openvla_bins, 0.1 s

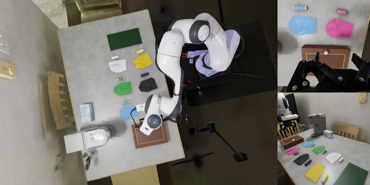R 77 173 1219, 1 10 99, 98 -19 1, 88. Camera 1414, 0 -10 -99

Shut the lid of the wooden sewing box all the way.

done
